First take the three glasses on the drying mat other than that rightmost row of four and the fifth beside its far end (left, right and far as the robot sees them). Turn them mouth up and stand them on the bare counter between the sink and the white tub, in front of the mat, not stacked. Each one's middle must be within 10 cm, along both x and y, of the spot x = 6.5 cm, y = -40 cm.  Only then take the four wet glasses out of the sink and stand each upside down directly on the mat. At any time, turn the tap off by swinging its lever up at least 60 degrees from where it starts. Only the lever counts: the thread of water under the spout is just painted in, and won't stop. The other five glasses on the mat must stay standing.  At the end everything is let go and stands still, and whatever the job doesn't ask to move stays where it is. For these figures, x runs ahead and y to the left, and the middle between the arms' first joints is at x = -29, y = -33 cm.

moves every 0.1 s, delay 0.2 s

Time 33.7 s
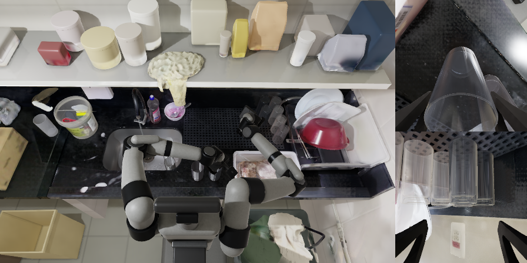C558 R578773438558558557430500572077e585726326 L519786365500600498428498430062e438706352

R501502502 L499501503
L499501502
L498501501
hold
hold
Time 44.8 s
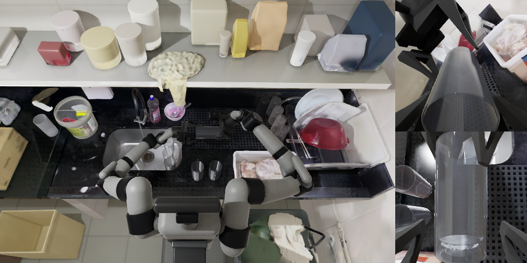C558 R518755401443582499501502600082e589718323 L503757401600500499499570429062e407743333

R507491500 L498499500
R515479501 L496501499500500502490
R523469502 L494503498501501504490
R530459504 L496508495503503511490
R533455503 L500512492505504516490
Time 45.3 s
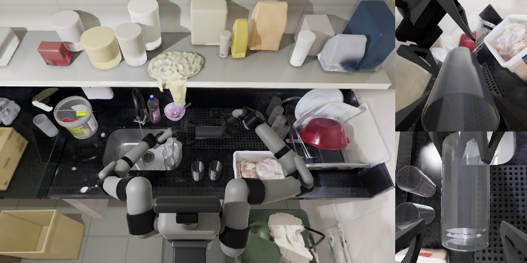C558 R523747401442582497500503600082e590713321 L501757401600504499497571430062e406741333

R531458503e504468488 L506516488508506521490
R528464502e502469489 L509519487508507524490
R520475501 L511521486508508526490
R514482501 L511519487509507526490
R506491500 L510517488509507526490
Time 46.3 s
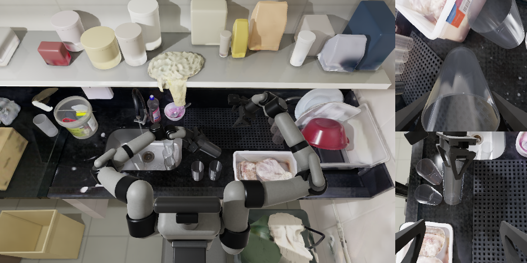C558 R536729401443582496500504600082e591700317 L507775390562578489426553457062e408724340

R502500502 L503507494508509525490
L503507494508509526490
L504507494508510525490
Re498491497 L504508496508510525490
Re498490497 L502512498507507521490
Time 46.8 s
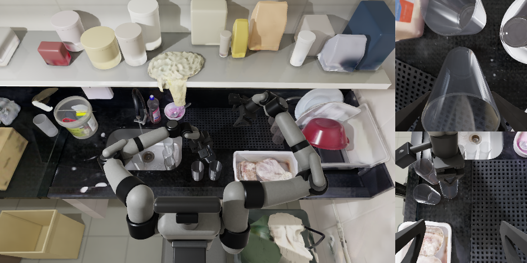C558 R536728402443582498501503600082e591699317 L508779386526596492406523476062e416717346

R500498500 L500514499506505517490
R500497501 L499516499503503511490
L498517501502502507490
L498514502502500503490e508496502
L498512501e506494501
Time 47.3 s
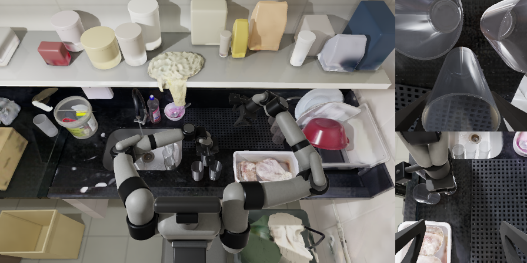C558 R537728402443582498501502600082e590697316 L509786385502600498401502486062e426715350

L499506502
Re498492498 L501502503
Re498492498 L500501503
R500498500 L500501502
R500497501 L500501502
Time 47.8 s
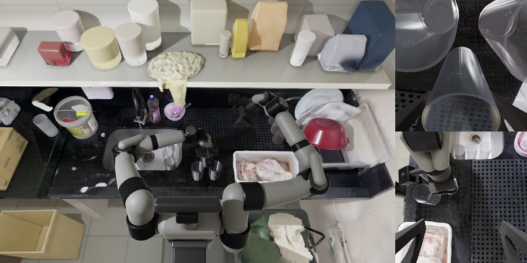C558 R536729402443582498501503600082e590696316 L508789385501600499401500486062e427714350

L500501502
R500502499 L500501502
hold
hold
hold
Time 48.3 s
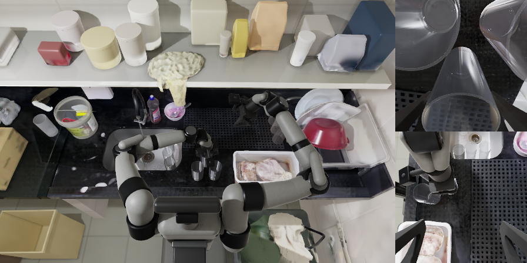C558 R536728402443582498500503600082e590695316 L508789385501600499401500485062e427714351

hold
hold
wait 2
L499500500500500500521
L499500500500500500521
L499500500500500501520
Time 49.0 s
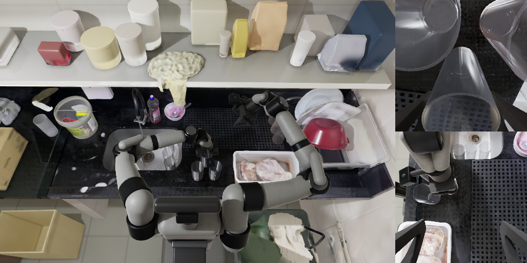C558 R537728402443582498500502600082e590695315 L508789385501600499401500485062e427714351

L499501500499500501505
hold
hold
hold
L499494499
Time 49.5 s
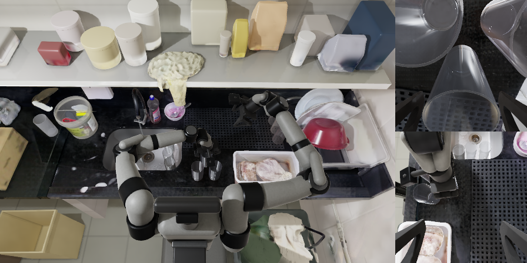C558 R537728402443582498500502600082e590695315 L508789386500600500401500485081e427713351

L499488500
L497476502
L495466502
L485465506500496499500
L476471506500493500500e484470489
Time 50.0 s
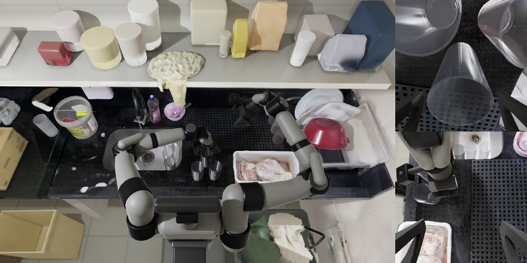C558 R537728402443582498500502600082e590695315 L507781387500600499401500485081e425710349

L459489507500488501500e477474484
L452500510501484500500
L443514509499480500500
L438521507499478500500
L438524506499479499500
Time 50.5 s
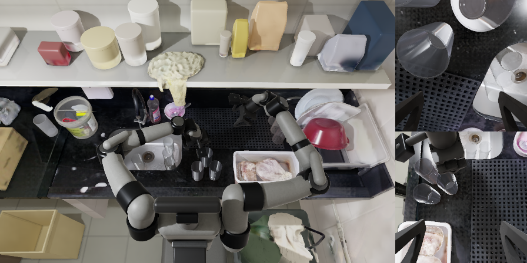C558 R537728402443582498501502600082e590695315 L489776391499600500406500465081e416701343

L438524506499480499500
L438525506499481500500
L438526505499482500500
L438528503500484500500
L437529502500486500500
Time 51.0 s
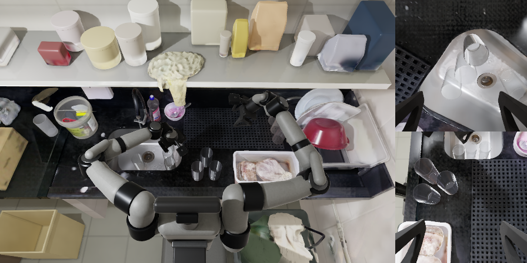C558 R537728402443582498501502600082e590695315 L460786395500600500422500437081e404701333

L438530501500487500500
L437530502500488500500
L439529502500489500500
L439529502500489500500
L448528502500490500500
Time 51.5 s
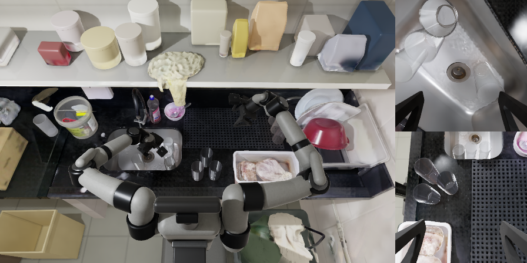C558 R537728402443582498501502600082e590695315 L430801397500600499438499421081e397704327

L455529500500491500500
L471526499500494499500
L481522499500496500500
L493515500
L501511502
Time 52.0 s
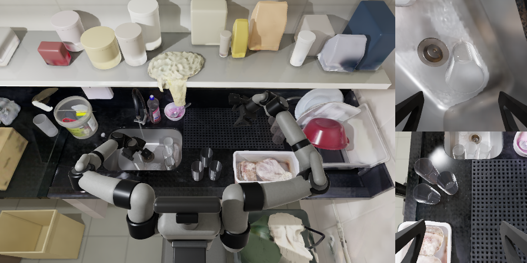C558 R537728402443582498501502600082e590695315 L410813397499600499450498413081e396710326

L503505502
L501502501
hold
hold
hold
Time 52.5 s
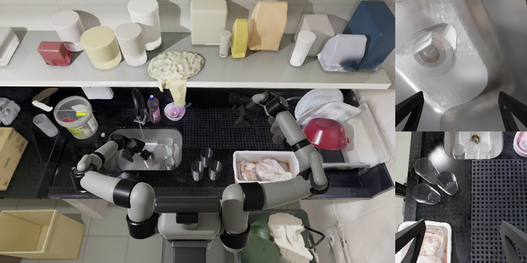C558 R537728402443582498501502600082e590695315 L410815397499600499450499413081e396712327

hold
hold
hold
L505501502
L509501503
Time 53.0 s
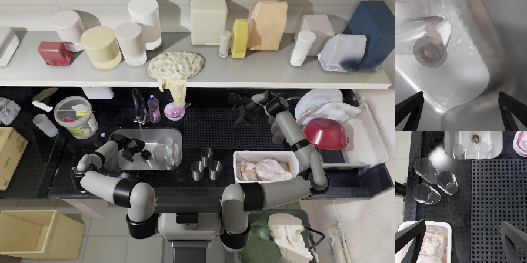C558 R537728402443582498501502600082e590695315 L410815398500600499450499414081e396712327

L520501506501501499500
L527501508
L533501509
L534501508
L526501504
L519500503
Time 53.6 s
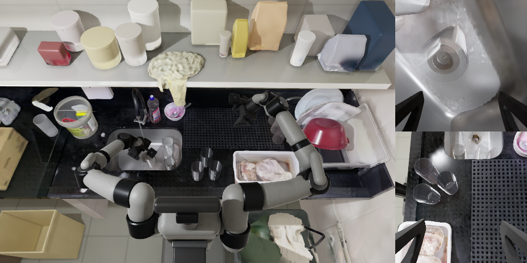C558 R537728402443582498501502600082e590695315 L421816402501600501450502414081e398714330

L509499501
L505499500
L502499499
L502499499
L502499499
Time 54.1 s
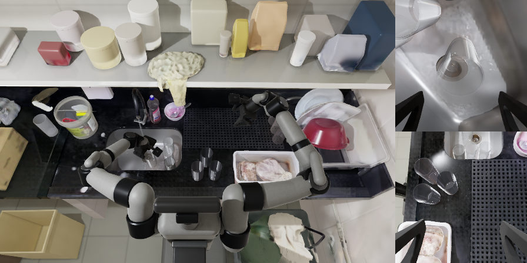C558 R537728402443582498501502600082e590695315 L425816403501600501449501414081e400715332

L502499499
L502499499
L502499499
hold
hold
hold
